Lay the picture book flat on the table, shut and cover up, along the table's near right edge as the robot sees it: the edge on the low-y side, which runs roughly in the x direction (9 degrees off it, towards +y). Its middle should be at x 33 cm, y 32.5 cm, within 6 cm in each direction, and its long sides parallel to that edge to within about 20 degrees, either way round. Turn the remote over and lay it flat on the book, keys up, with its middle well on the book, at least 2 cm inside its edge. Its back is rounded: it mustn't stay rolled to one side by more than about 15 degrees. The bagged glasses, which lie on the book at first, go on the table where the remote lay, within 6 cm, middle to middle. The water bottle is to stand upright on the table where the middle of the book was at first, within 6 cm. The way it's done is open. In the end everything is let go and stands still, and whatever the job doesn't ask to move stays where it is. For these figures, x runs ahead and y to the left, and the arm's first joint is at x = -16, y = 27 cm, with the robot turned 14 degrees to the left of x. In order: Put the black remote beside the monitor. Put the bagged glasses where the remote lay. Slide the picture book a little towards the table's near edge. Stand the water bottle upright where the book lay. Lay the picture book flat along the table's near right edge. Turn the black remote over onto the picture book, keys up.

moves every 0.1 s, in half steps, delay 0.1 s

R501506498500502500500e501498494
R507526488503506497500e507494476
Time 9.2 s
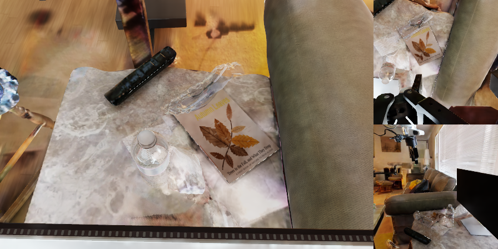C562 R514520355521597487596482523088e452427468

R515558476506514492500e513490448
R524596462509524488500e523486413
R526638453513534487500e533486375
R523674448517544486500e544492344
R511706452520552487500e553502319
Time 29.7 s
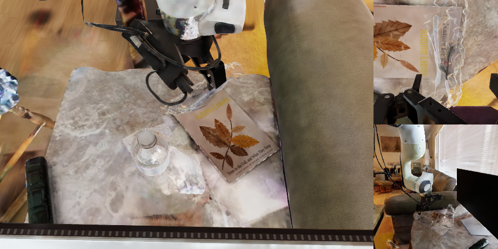C562 R508620344514598511438500578088e445467380

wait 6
R499526502
R499546502500502502500
R501560504
R510552500
R516550496499506496500
R515544494499508496500
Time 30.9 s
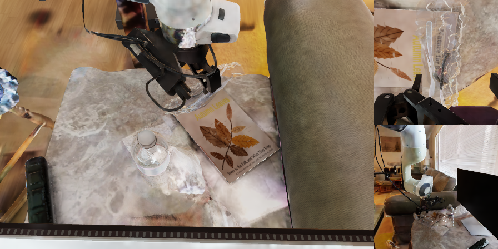C562 R506626346512599512437498577088e447470379

R515540492497508497500
R515536492497506497500
R515532492497506497500
R515530492497506497500
R513528493497506497500
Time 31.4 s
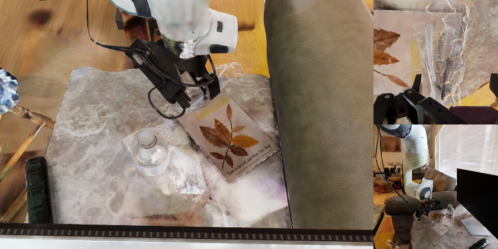C562 R506632346512599512437498577088e448474376

R513528493497506497500
R513524493499506496500
R515518494499508496500
R513512495497508497500
R513508495497506497500
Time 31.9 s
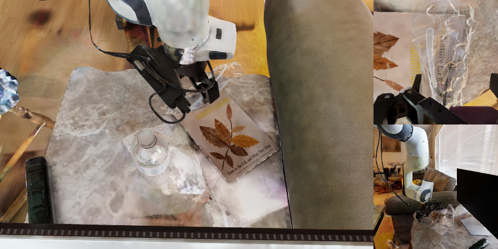C562 R506636345512598512437498578088e449477375

R511506495497506497500
R513506495498506499500
R509506496
R508504498
R504502499
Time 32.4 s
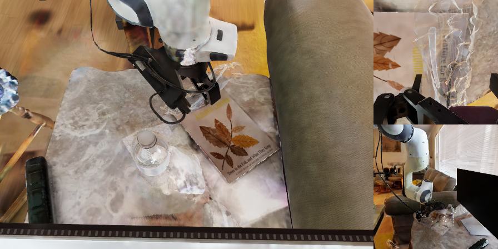C562 R508636345513598511439500579088e450478375

hold
hold
hold
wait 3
R500498500500500500460
R500498500500500500460
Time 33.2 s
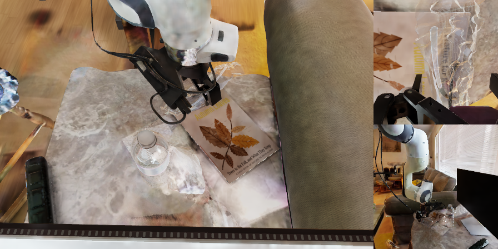C562 R508637345513599511439500579087e451478375

R500498500500500500460
R500498500500500500460
R500498500500500500460
R500498500502500500460
R500498500502500500460
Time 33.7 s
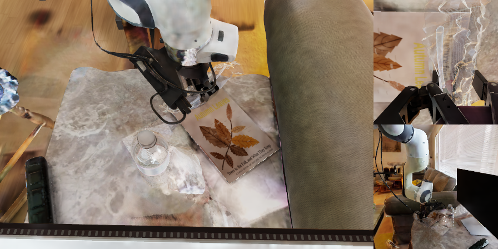C562 R508637345513599511439500579048e450478375

R500498500502500500460
R500498500502500500460
R500500500502500500460
R499500502
hold
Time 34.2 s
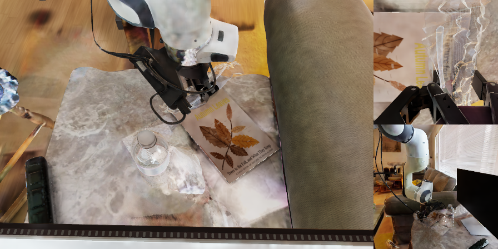C562 R508636344514598510439500580047e450478375

hold
R499502504
R491464506500504500490
R481424508500510500490
R468422512500526500490
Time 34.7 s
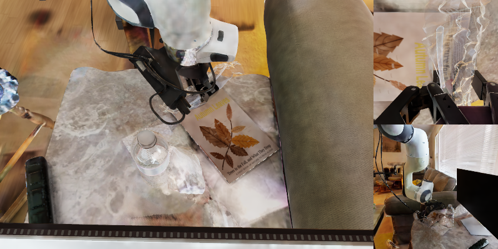C562 R508635344515598511441500581047e449477375

R451428518500540502490
R446450523501548504490
R451468528499554502490
R456480524498556500490
R458486522496558501490
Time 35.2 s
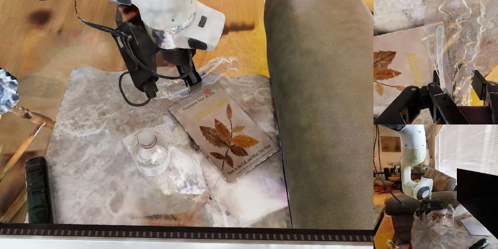C562 R500628346517598508463499593047e446469379

R461486517497558503490
R462484515497558503490
R466480512497558503490
R465480510497558503490
R465480510497558503490
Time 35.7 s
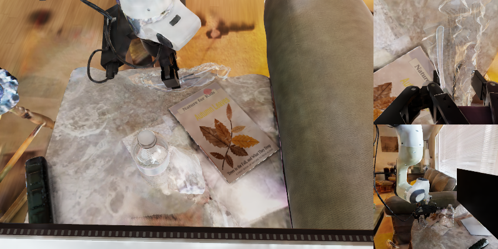C562 R493629350518598503497498600047e450467380

R463480511494558501490
R463480511494558501490
R463480511494558501490
R465478508497558503490
R464478506497558503490
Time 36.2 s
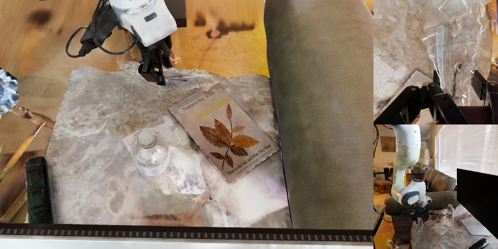C562 R487630352517598497530498595047e456466381

R464478506494558501490
R463478507494558501490
R461478509494558501490
R461480509494558501490
R461480507494558501490
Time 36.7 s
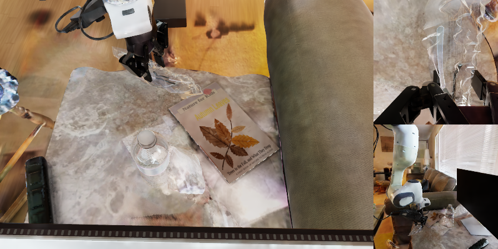C562 R481630354515599492558498582047e459465381

R459480508494558501490
R458482506494558501490
R456482506494558501490
R456488506495558503490
R455494508495558503490
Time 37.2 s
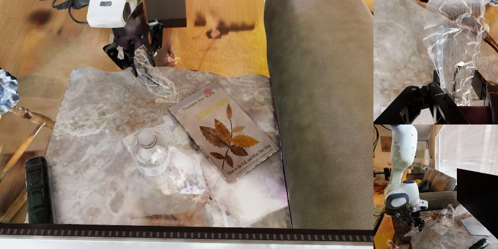C562 R474629356511599488582498558047e459465381

R464508504495544503490
R474520502494530501490
R481526498494520501490
R484528493494516501490
R487524487492514502490
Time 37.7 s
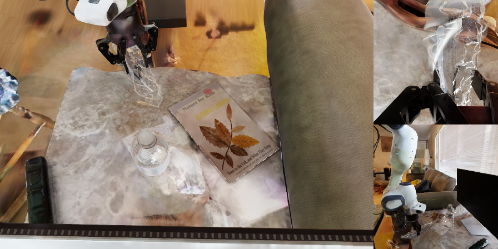C562 R469633360508599487592498539047e460469379

R486520485492512502490
R488518482492512502490
R488516484492512502490
R488516484492510502490
R488510484492508502490
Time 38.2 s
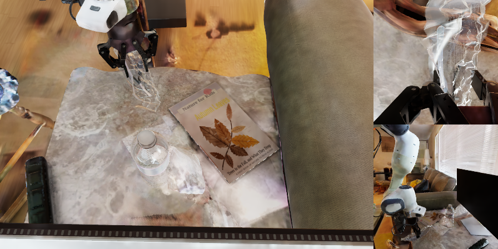C562 R469636359507599486593498536046e460473377

R489508486495508503490
R487508487497508503490
R487508487497508503490e505512495
R487508489497508503490
R489506488497506503490
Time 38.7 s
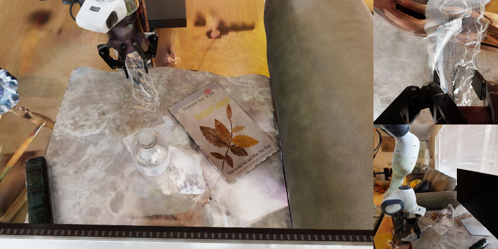C562 R469637359507599485594499535046e460474376

R492506492497504503490
R494506493
R495506495
R497504497
R497500497
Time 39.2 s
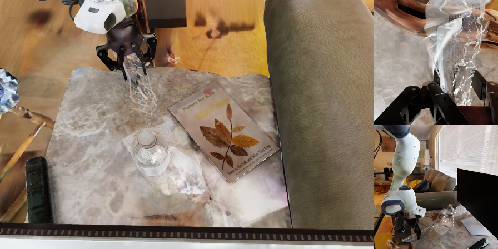C562 R468638358506599484594500533046e461475376

hold
hold
hold
hold
hold
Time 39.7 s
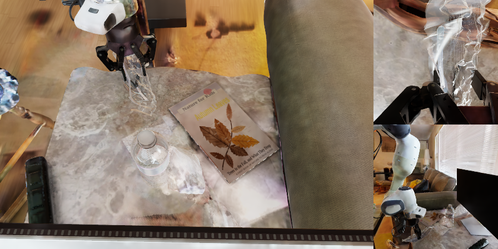C562 R467638358506599484594500533046e461475376

hold
hold
R500500502500500500534
R500500502500500500534
R500500502500500500534
R502498501500500500527
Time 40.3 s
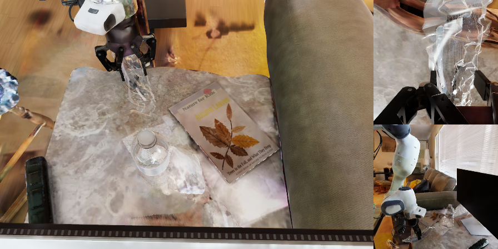C562 R467638358505599484594501533062e461475376

R506494499500500498518
R506490499500500498509
R506490499
R504490499
R504490499
R504492501
R504492501
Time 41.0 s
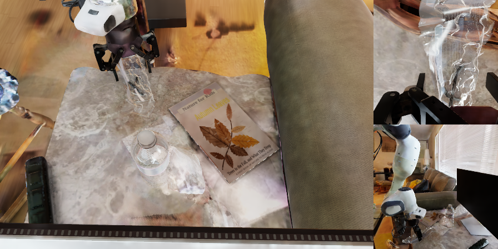C562 R467638357505598483594501533081e461476376

R503494503
R499496506
R497456507
R497416505
R510388489500502500500
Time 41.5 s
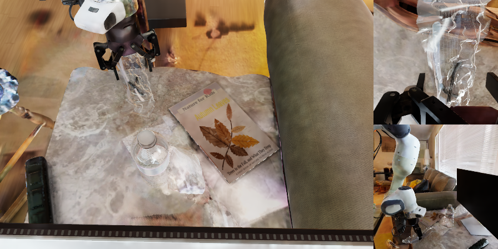C562 R468636357506598483595500533081e461473377

R521374477
R540402458502506500500
R549436446502508500500
R553470445502510501500
R558494439502510501500
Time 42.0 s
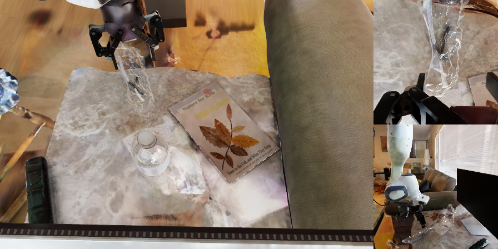C562 R474618349506598481596500530081e463456387

R558506433500512502500
R556512430500510502500
R539514446500508502500
R530518452502506501500
R521522458503506503500
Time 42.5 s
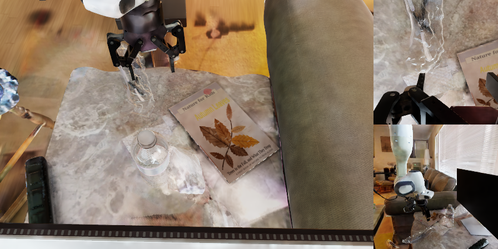C562 R484616339506598479597499525081e469455390

R517522459503506503500
R518522461501506504500
R517522467501506504500
R514522472
R513522475
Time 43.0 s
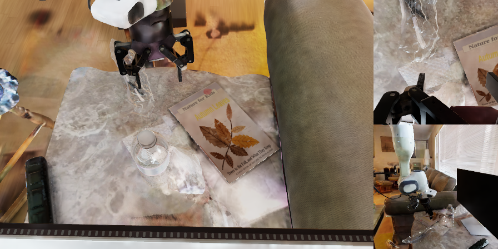C562 R487616334506598479598499522081e472456389

R511522475
R509522475
R507520478502504501500
R504520483
R501520487
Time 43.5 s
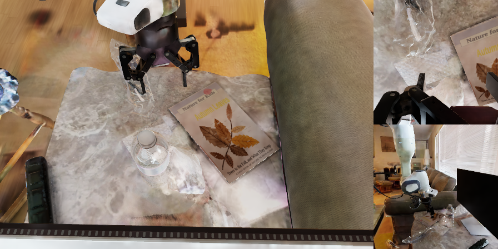C562 R489616331505597478598499521081e474457389

R502520489
R500520492
R502518491
R501514494
R499508496
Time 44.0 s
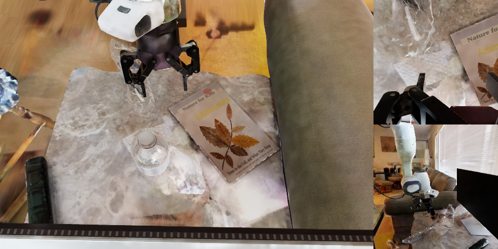C562 R489618330505598480598499519081e474458388

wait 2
R498496500
R499496502
R499496502
R500496502
R500496502
R500496502
R500496502
R499496502
R499506502498498500460
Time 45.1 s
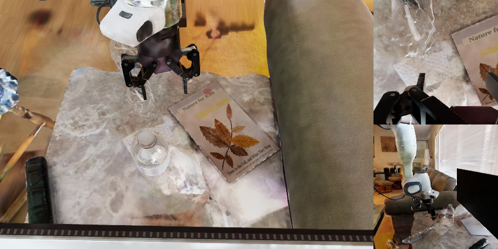C562 R489619330504598480598500519081e475460387

R499516502496498499460
R497526503494498499460
R497536503491500498460
R497542503489500498460
R498546500489500496460
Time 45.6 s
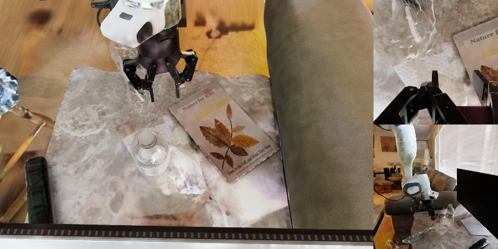C562 R489621330504597478598501520041e476462386

R500554500487500497460
R501558498487500495469
R503566493489500496478
R504566491491500496488
R507562488493500496500
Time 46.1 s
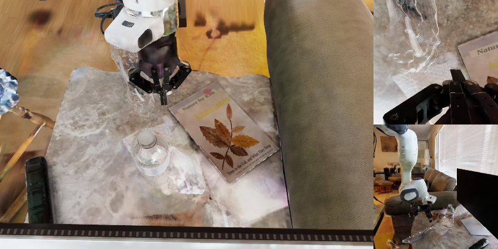C562 R487630332504597474598502520000e477470382

R507556486493500496500
R509548486495500495500
R507540488494500493500
R507534488494502493500
R508532490494500493500
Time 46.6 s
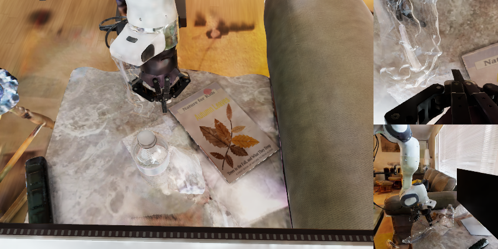C562 R487636332503596474598502520000e478476379

R508530490495500495500
R510530489495500495500
R510524491495500495500
R510518491495500495500
R508514492495500495500
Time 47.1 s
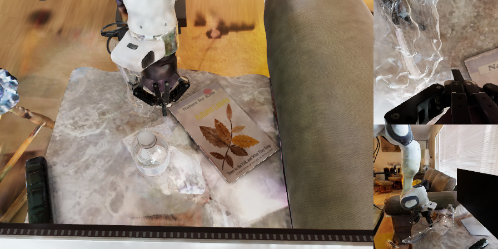C562 R487639331503597474598502520000e478480378

R508512492495500495500
R509510494495500495500
R509510494495500495500
R507510496495500495500
R503508497
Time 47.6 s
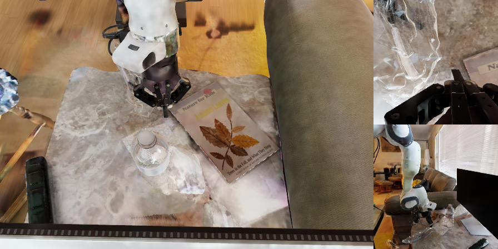C562 R488640331504596472598501520000e478481377

R501506498
hold
hold
R502496500
R502496501
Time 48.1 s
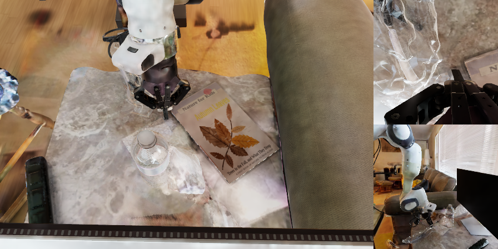C562 R488642330506596471598500520000e477483376

R500496502
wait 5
R506496509
R514496515
R521496530
R526496541502500501500
R530498549
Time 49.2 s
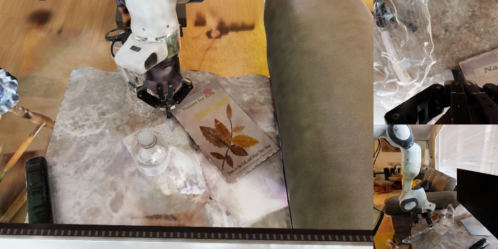C562 R491642332507596471598500521000e478483377

R528498551505502503500
R528496551505504503500
R528496549505504503500
R527494547505504503500
R527494547
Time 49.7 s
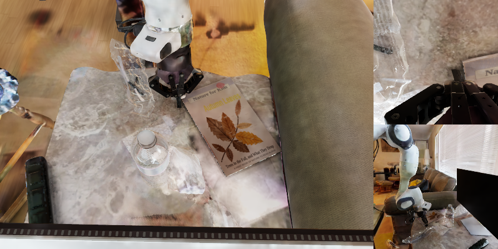C562 R496642340507596474598499522000e483482379

R529494547505504503500
R531494546505504503500
R531494544503504503500
R533494544505504503500
R535494543505502503500
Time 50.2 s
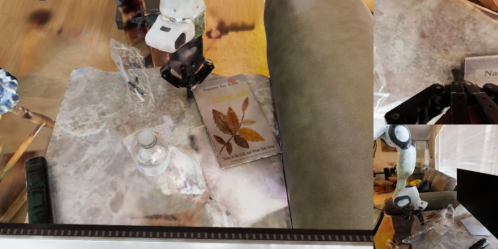C562 R503642348506597476598499521000e490482382

R534494541505502503500
R534494539505504505500
R536494539505504505500e549486536
R538496538505504505500
R538496540507504504500
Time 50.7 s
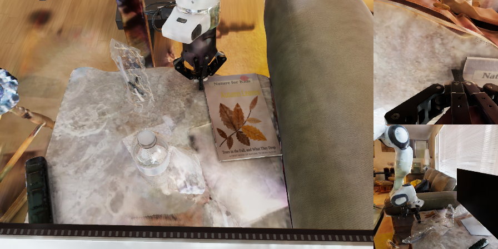C562 R511642353506597477598499522000e495481385

R521452528507504504500
R508408515505504505500
R506400480505506505500
R508406455507508504500
R511428448507508504500
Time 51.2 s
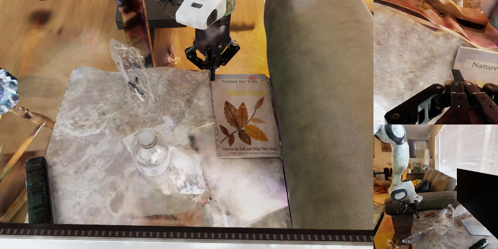C562 R517634354506597478598499521000e499474391

R517456439507508504500
R523480431505508505500
R529496423505510505500
R534504416505510503500
R537510413505510503500
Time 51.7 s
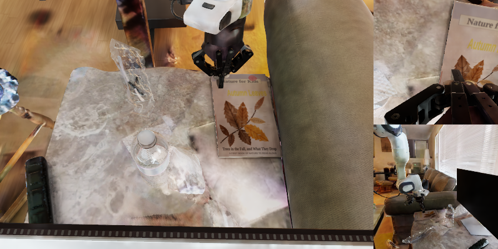C562 R521624339504598479599500517000e499466396

R537516411505510503500
R538520409505510503500
R540520409504510501500
R540520415504510501500
R530520436504508501500
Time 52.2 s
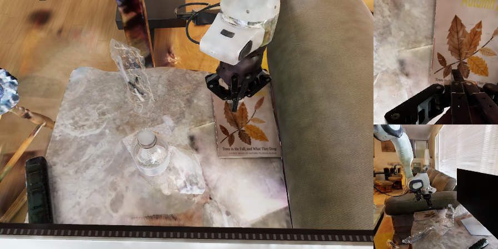C562 R526624324503598480599500513000e502470396

R527522447505508503500
R525520455505506503500
R525518457505506503500
R524516462504504501500
R519516469
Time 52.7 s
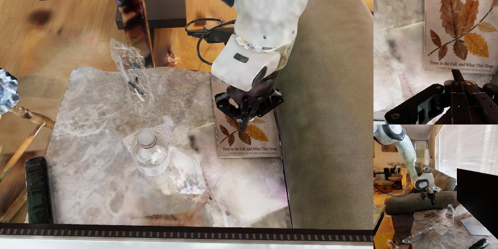C562 R530624313502598481600500510000e504475394

R516516474
R513516478504504501500
R513516478504504501500
R512514481505504503500
R512514481505504503500
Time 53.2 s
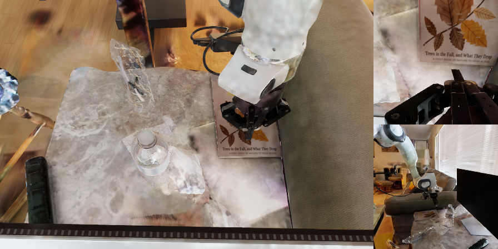C562 R532624309502598481600499509000e504478393

R509514488
R508514492
R506514499
R506512501
R504512501
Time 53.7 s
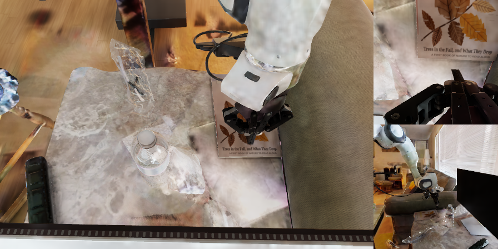C562 R533625307502598481600499508000e505479393

R504510501
R504510501
R504508499
R502504500
hold
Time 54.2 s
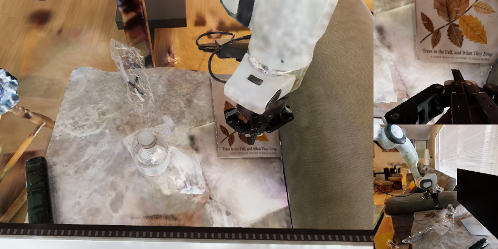C562 R533626307501598483600501508000e506481393

hold
hold
hold
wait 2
R502520481493504497540
R502536463489506498540
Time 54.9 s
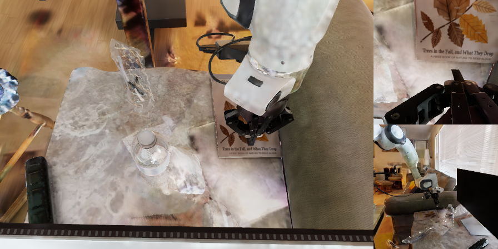C562 R533626307500598483600501507001e506482393

R503548450485506497540
R503544452485504499539
R504548462487502499530
R503546470489502498521
R504542474489502498512
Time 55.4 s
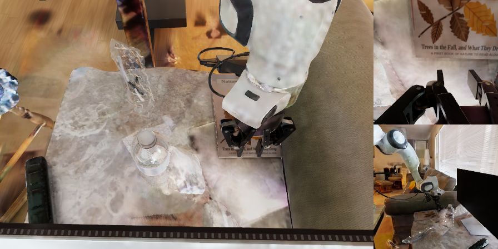C562 R533634303500598479600501504047e507489391

R503536477491502498500
R503530477491500498500
R503526479491500496500
R501524479493500496500
R502524481493502496500
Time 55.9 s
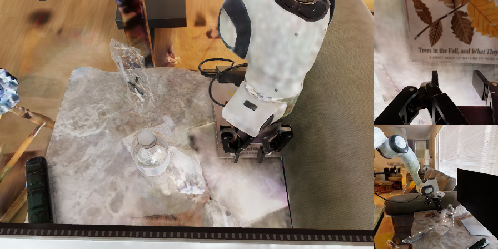C562 R534638301499597477600502504050e508495391

R502524481493502496500
R504518483493502496500
R505512485495500497500
R503508487495500497500
R503504487495500497500
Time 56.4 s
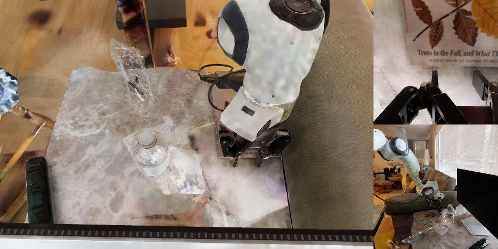C562 R534641300499597476600502504050e508498390

R502504489
R500504490
R500504490
R501504494
R501502498
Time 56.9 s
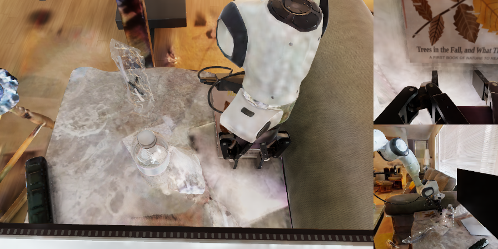C562 R533642299500597474600501503050e508498390

hold
hold
hold
hold
hold
